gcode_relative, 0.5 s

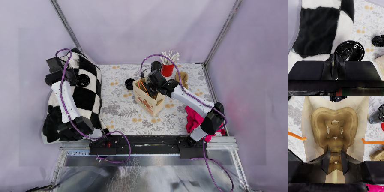R 295 -12 221, 52 47 -72, 70 -71 4, 29. L 316 457 312, 67 23 -71, 32 -95 0, 7. Camera -184 4 957, 51 2 -86, 1 -100 -2

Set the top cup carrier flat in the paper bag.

T1 G91 G1 X2.8 Y2.9 Z-57.0 A-5.3 B6.5 C0.1 S0.0
T2 G91 G1 X0.0 Y0.0 Z0.0 A0.0 B0.0 C0.0 S0.0
